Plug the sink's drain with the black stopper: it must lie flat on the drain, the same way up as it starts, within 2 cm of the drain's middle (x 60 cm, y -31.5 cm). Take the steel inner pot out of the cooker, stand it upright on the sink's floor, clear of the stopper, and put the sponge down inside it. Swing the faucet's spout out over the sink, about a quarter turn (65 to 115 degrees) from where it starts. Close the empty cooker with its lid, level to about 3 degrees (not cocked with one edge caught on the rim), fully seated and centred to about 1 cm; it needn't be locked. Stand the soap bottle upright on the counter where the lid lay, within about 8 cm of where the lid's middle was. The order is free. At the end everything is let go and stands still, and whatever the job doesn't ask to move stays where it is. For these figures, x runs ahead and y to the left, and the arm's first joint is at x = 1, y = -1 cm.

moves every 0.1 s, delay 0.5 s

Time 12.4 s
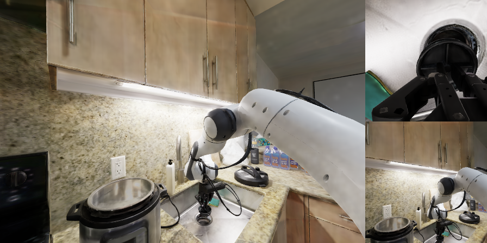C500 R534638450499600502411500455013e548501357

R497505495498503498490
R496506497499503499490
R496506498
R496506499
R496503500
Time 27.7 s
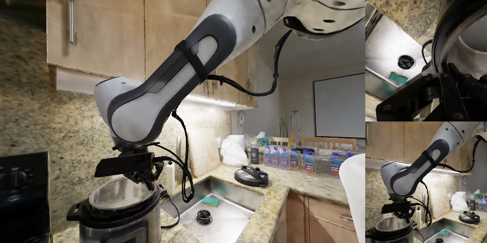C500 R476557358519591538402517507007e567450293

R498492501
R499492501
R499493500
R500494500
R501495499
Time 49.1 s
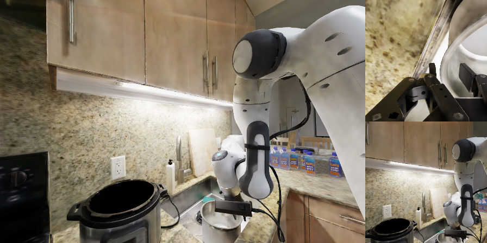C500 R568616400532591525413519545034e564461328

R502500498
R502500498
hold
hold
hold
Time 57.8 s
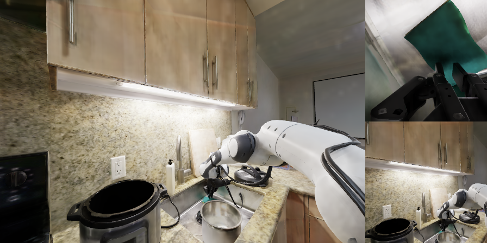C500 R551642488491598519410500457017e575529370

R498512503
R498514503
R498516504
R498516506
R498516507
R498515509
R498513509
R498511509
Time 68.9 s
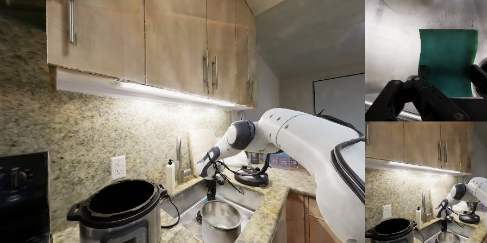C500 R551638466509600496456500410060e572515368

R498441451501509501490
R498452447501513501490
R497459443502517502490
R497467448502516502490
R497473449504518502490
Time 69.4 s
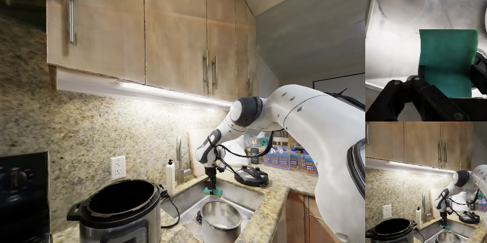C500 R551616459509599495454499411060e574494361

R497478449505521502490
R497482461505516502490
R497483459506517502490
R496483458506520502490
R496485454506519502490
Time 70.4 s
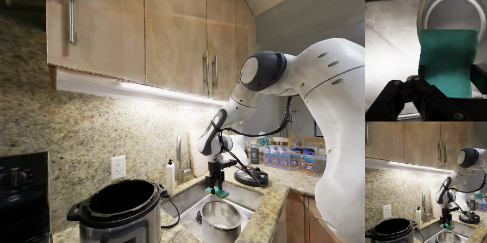C500 R549602428505599490421497439060e574468341

R497521477506500501490
R498530487505500501490
R498536496505499501490
R498542503505499500490
R497531507505498500490
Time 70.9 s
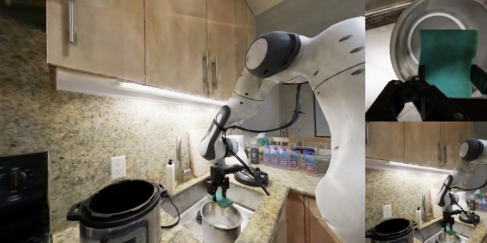C500 R548604412503599490414498450060e574463334

R496532508505498500490
R495532510505498500490
R495532512505498500490
R495533513505497500490
R495532514505497501490
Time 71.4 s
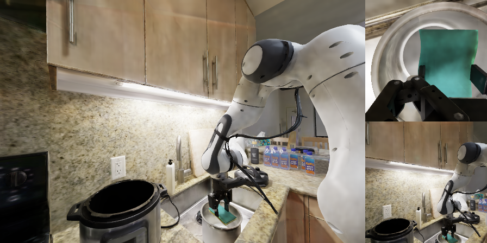C500 R549617405503599490413497452060e573465337

R494530514505497501490
R494521514505498501490
R494517514505498501490
R493514514505498501490
R493512514505497500490
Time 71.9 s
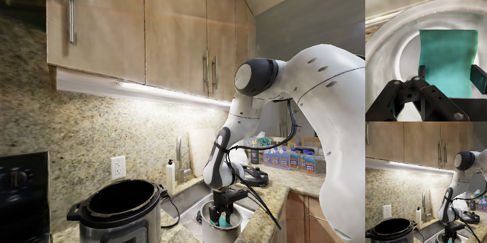C500 R549630404503599490412498452060e571473345

R493511513505497500490
R493506513505497501490
R493505512505498501490
R494504512505498501490
R494505512505498501490
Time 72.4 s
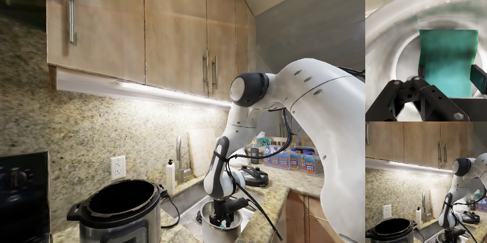C500 R549640404503599490412498452060e570479351

R494506512505497501490
R493505512505497501490
R493502512505497501490
R493500512505498501490
R493498512505498501490
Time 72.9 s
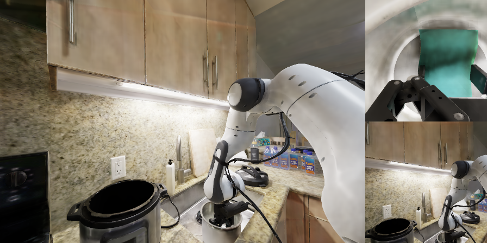C500 R549644404503599490412498452060e568482353

R494497511505498501490
R494496511505497501520
R494496511505497501520
R495496508504498501520
R496497505502499501514
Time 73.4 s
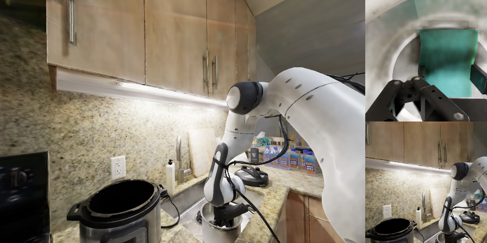C500 R549646404503599490412498452060e568484355

R498498502501500500505
R499498501
hold
hold
hold
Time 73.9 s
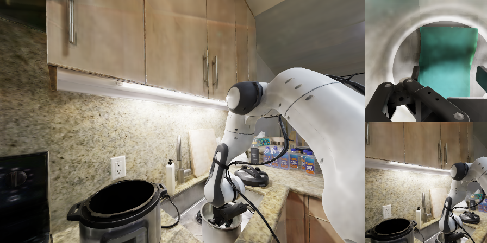C500 R548646407503600494413499450077e568484355

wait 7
R500488499
R500477499
R501459498
R501445494
R502431490
R502422488
R501418486498500501500
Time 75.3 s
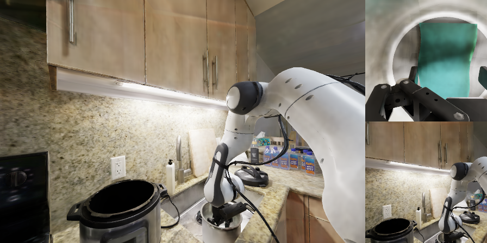C500 R548645408503600495413500450080e568483354

R500417485
R493420485501499504488
R487423486504498506488
R477428488508498508490
R470432489511497510500
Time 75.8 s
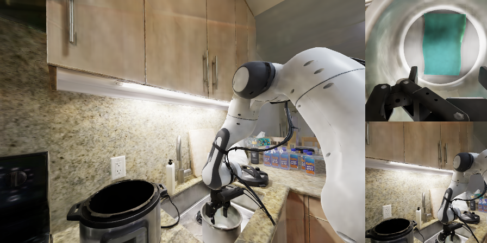C500 R547625411504600497413502450080e570472344

R463436491514497511500
R459439495518497512500
R457442498520497512500
R456443499521497513500
R455444501521497512500
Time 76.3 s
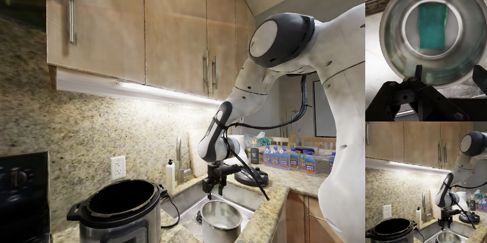C500 R541596412499600505413501451067e572458324

R456445503521497512500
R460452508518498510500
R464460513515498508500
R470471518511499506500
R473478522508500505500
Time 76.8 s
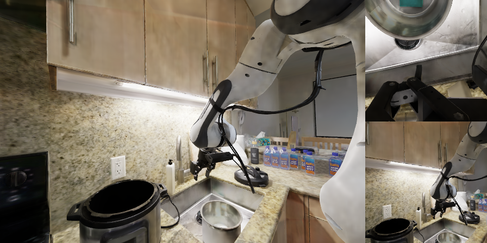C500 R523573414484595527413499450067e572451307

R473483527506500504500
R472487532505499504500
R473493538503500503500
R474498542
R476501541
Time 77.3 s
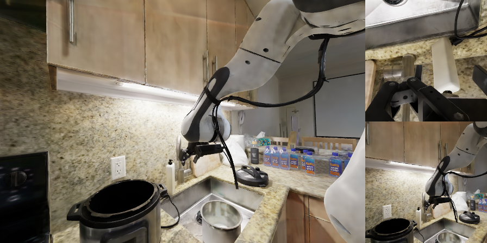C500 R509556418473585546414500448067e571450299

R480503539
R487504530
R492505521
R504505513498498500477
R514505509498497500477
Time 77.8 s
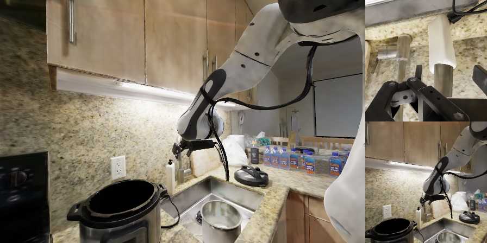C500 R500550426470581550414501448067e570451305

R529505508499496499479
R540505508499494499488
R534505505499495499500
R538504505499494499500
R540503504499493499500
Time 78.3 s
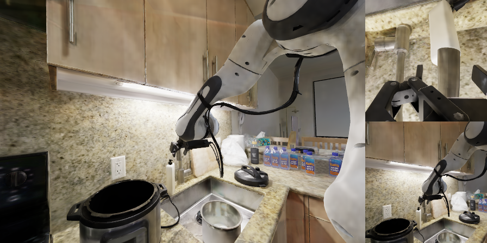C500 R497549433469580551414500449061e569453312

R532502501499494499500
R535501505499493498500
R536501509499493499500
R528501507498494500500
R529500515499493500500
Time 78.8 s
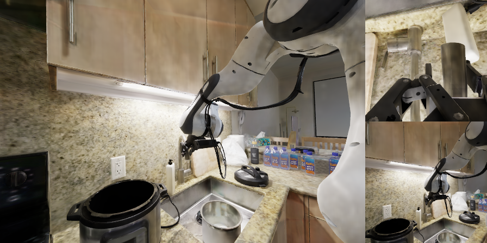C500 R508550438467580550416499446044e571453312

R530499520499492501500
R523499519499493501500
R524500526499493501500
R523502532499493502500
R517504528499494502500
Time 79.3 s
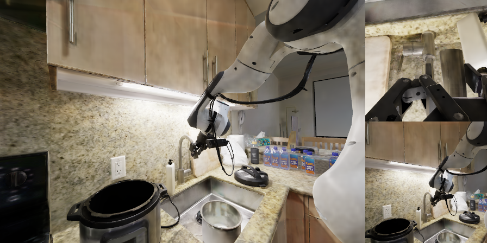C500 R521551441466581548419501442044e573452312

R518504535500493502500
R518505540500492503500
R512504534500493503500
R513504540499493503500
R512505545500493502500
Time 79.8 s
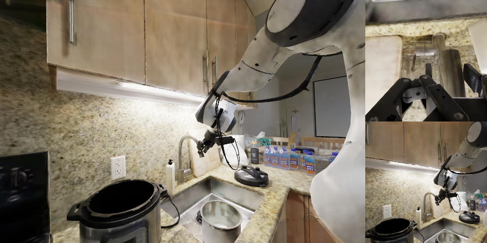C500 R532550448465582546422502437044e575453314

R509504538500493502500
R509505543500492501500
R509506547500492501500
R506506540500493501500
R505506538500493501500
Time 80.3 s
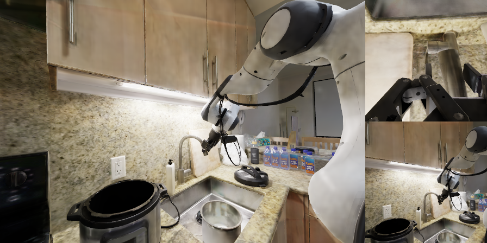C500 R539549458462582544425501434044e578456322

R503507536500493501500
R502506527500494501500
R501506520500495501500
R506506510500496501513
R511506502500496501513
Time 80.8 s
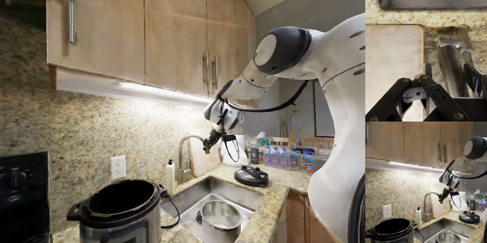C500 R542549470460581542428501430044e580461332

R520505495500496501511
R527505489499496501500
R528505485499496501500
R527503482500497502500
R522502480500497502500
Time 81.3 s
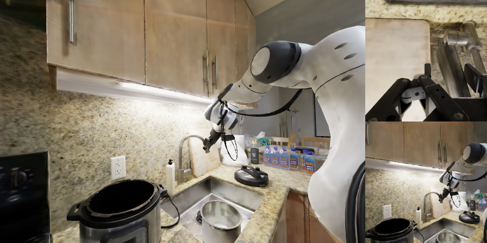C500 R543550477459581541430500429051e581465337

R515501479500497502500
R510501480499497502500
R507501482500497502500
R507501484500497502500
R507501485500497502500
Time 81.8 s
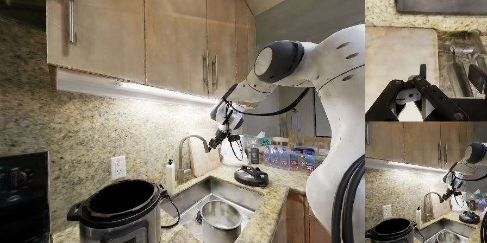C500 R553551476459582541430501428057e584464337

R507501485500497502500
R507501485500497502500
R505501486500497503500
R502501488500497503500
R500501490500497502500
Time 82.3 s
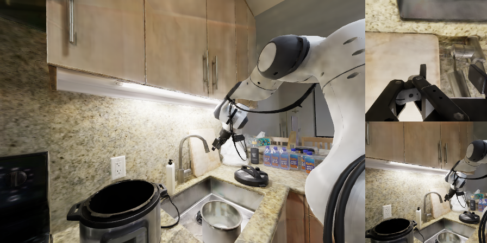C500 R558551473460582541430501428057e585462334

R498501491500497502500
R498501491500497502500
R498501491500497502500
R498501492500497502500
R499500495
